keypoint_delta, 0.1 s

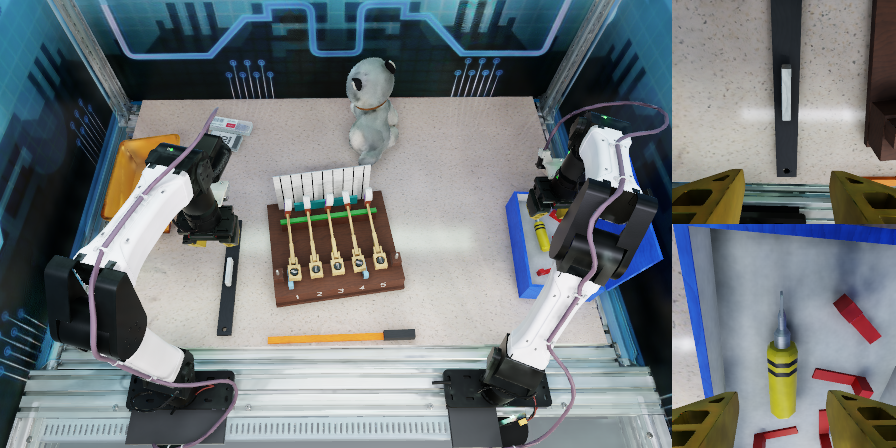R 456 856 518, 0 100 -7, 100 0 2, 43. L -234 800 422, -1 100 -1, 100 1 1, 41. Camera 956, 0 87 50, 100 0 0

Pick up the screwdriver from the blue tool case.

R499501499504499496495500498 L500500500504500500495500500
